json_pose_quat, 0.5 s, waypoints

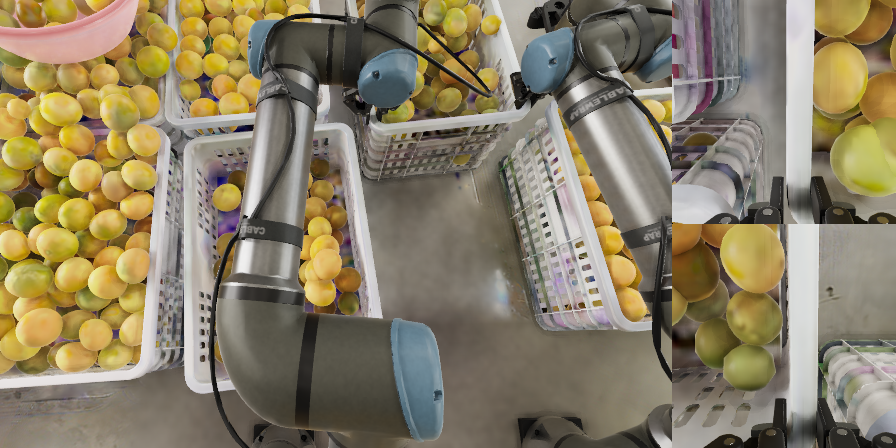R 737 -233 271, -2 0 -100, 10 -99 0, 21. L 699 99 280, -2 -1 -100, 11 -99 1, 21. Camera 256 190 958, 29 -1 -96, -2 -100 1
{"right": {"position": [0.737, -0.233, 0.271], "rotation": [0.000, 0.999, 0.051, -0.012], "gripper": 0.021}, "left": {"position": [0.699, 0.099, 0.280], "rotation": [0.005, 0.998, 0.055, -0.009], "gripper": 0.021}}

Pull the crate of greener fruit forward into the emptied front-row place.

{"right": {"position": [0.726, -0.235, 0.272], "rotation": [0.004, 0.998, 0.055, -0.040]}, "left": {"position": [0.688, 0.096, 0.281], "rotation": [0.002, 0.998, 0.055, -0.037]}}
